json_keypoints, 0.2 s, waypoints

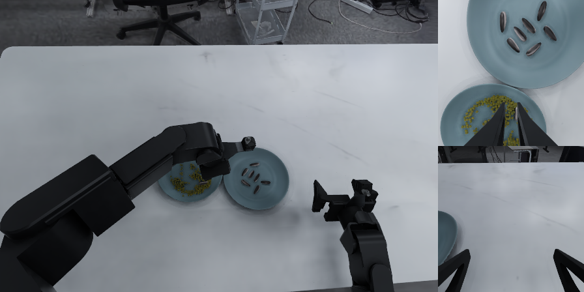R 425 -303 72, 92 -3 -38, -3 -100 0, 99. L 486 -4 71, 4 -26 -97, -99 -17 0, 14. Camera 203 55 755, 45 -8 -89, -7 -100 6
{"right": {"points": [314.2, -299.8, 117.8, 427.0, -243.7, 72.1, 423.1, -362.8, 71.8]}, "left": {"points": [481.1, 26.6, 186.6, 469.7, -7.0, 70.8, 503.1, -1.4, 70.8]}}

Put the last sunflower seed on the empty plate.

{"right": {"points": [314.7, -299.7, 118.1, 427.3, -243.3, 72.3, 423.9, -362.5, 72.2]}, "left": {"points": [463.8, 71.1, 163.3, 451.4, 43.3, 46.1, 484.2, 49.7, 45.8]}}
